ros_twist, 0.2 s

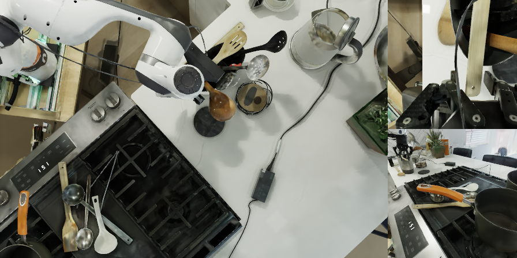R 604 -78 142, -6 13 -99, 81 -58 -13, 47. Camera 667 -320 1433, -1 9 -100, 99 13 0

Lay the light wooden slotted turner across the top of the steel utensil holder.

twist: {linear: {x: -0.010, y: 0.004, z: 0.091}, angular: {x: 0.00, y: 0.00, z: 0.00}}
gripper: {position: 0.046}
